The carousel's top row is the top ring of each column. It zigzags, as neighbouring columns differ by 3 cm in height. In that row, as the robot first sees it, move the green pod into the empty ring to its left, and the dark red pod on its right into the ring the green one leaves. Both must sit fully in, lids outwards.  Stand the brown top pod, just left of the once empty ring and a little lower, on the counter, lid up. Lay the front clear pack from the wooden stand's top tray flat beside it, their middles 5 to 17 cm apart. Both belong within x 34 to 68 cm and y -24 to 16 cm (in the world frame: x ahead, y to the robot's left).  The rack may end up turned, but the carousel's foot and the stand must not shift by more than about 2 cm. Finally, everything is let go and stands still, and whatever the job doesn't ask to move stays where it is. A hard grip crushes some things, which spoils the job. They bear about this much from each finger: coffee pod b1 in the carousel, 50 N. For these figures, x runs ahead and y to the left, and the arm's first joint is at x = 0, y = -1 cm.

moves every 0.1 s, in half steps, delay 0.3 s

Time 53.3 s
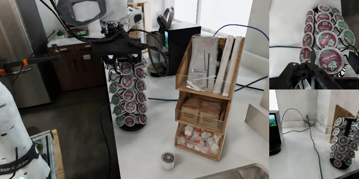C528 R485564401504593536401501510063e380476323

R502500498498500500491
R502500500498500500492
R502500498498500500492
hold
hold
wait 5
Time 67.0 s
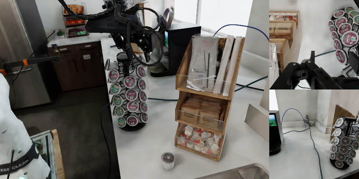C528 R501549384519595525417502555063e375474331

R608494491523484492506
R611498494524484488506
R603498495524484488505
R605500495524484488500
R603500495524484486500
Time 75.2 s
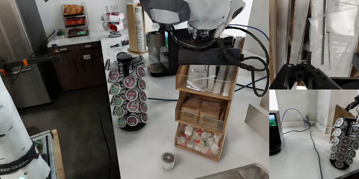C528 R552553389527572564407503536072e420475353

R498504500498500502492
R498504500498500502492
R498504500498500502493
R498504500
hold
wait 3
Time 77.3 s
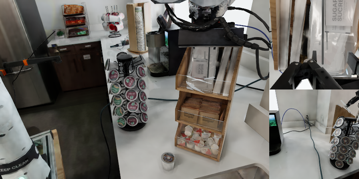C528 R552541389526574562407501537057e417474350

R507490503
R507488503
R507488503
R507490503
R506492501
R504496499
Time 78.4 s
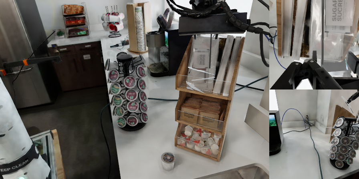C528 R552536388527573563407502537057e416473349

R474508490494492501490
R447516476486484502490
R423524462478478504490
R406524457474476504490
R393522455475474506490
R389522455475474506490
R390528457474474504490
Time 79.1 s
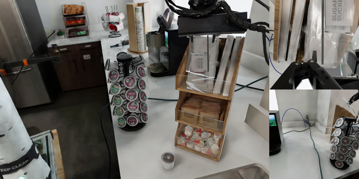C528 R548538385522578559405504530057e414473348

R392534459474474504490
R392538461474474504490
R397546464476474502490
R399550464476474502490
R401556465474472502490
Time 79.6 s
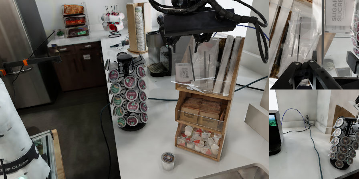C528 R531543377510587548401504514057e406472341

R425540476482480501490
R430546479482480499490
R432554479481480497490
R427568475477478498490
R443554483483482495490
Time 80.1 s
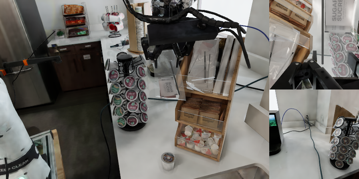C528 R517552371502594535400502499057e398471337

R451560488485482492490
R458568489484482490490
R456582489482480489490
R466564493486484490490
R467568495486484490490
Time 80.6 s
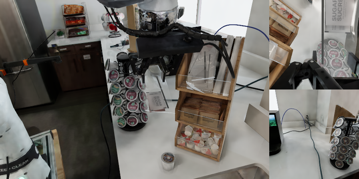C528 R507562368496597524401499488057e394471335

R471572497486484488490
R469584495484482486490
R475566498488486488490
R476570500488486490490
R478574500488484490490
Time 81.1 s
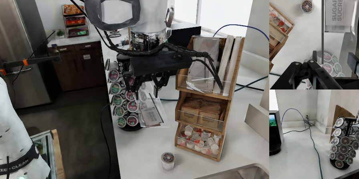C528 R502574366496599515402499480057e393471335

R477588498486482488490
R482572501488486490490
R484578503489486492490
R488582504489486492490
R490594502486484490490
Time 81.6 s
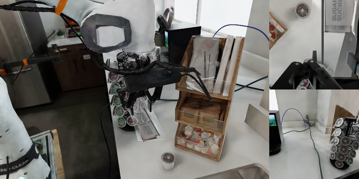C528 R496589365498600507404500471057e393471336

R492576503489486492490
R495580505489486492490
R499584508489488492490
R500594510489488492490
R500576510491490493490
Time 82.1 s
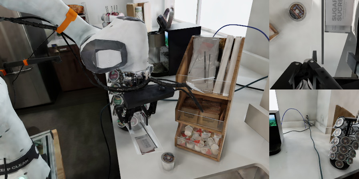C528 R493603365500600500406500465057e399471340

R500582512493492493490
R502582514495492493490
R502584514495492493490
R500570514497494494490
R501562516497494496490
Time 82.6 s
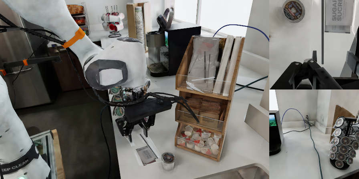C528 R492616365501600495408499461057e408472347

R503552518
R505544517501496496490
R509536517501496494490
R508530515501496494490
R510526515501496494490
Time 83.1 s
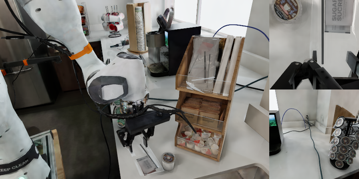C528 R491629365501600492409498459057e420475355

R508524515503496495490
R508522515503496495490
R510522513501496496490
R510516509501496494490
R510510509501498494490
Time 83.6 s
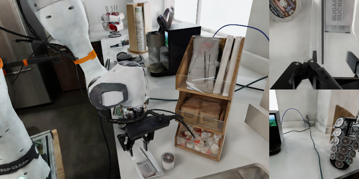C528 R491634366502600492409498459057e424477359

R510506509501498494490
R510502511503498493490
R510500511503498493490
R508500511503498493490
R503500508
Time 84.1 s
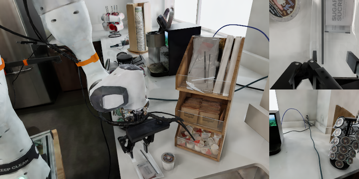C528 R491637366502600492409498458057e427478361

R501500506
R496500503
R496500501
R494500501
R496500501
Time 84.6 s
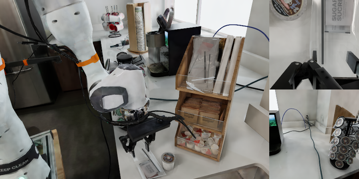C528 R493636367504600493409501458057e427479361

hold
hold
hold
hold
R500510502503500504490
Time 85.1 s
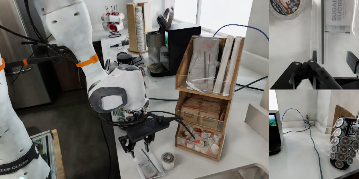C528 R492637367505600493409501457057e428479361

R500524502507500505490
R500528500507500505490
R503530495
R507522493500500502519
R510514496500500502519
R512508498500500500519
R512506500500500500510
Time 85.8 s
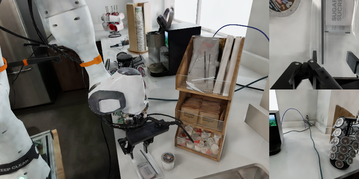C528 R491640367503600496409501458057e430480361

R512504498
R510506498
R510506498
R506504497
R504504499
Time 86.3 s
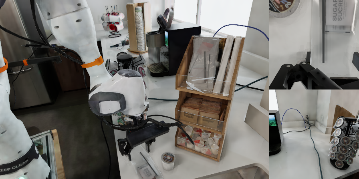C528 R491640367503600497409501458076e431480361

hold
hold
R498478500
R498458500
R494412499
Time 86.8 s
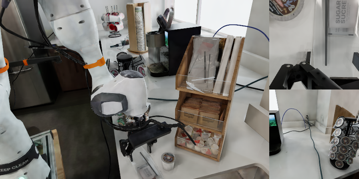C528 R493641367502600496409501458076e432481362

R489368496
R470338489500502502508
R451322484502502502508
R447366484502504500510
R430372479
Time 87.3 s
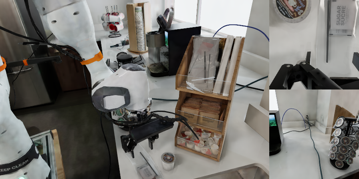C528 R495633367502600496410500456077e425478358

R418378471
R431408473
R446436480
R460468488
R466490493
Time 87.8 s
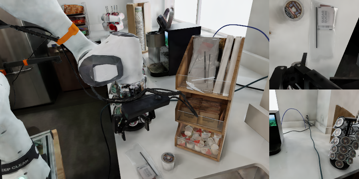C528 R490609364502600496410500456088e401471344

R472498492
R477500494
R483496495
R489494498
R494494499
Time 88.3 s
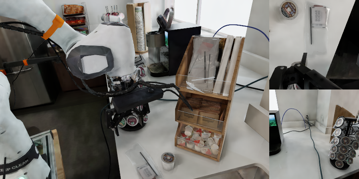C528 R486604362503600497410501457088e391471339

R498496500
hold
hold
hold
hold
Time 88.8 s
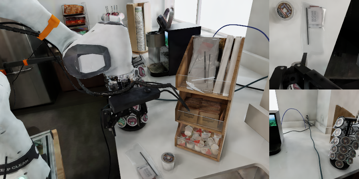C528 R484603361503600496409501458088e389471338

hold
hold
hold
hold
hold
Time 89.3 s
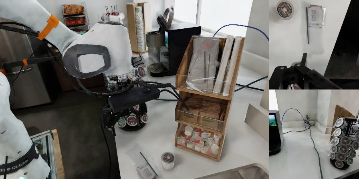C528 R484603362503600496409501458088e389471337

hold
hold
hold
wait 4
R504498501
R504498501
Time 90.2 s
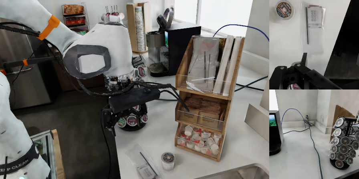C528 R484604362502600496409500458088e389471338

done
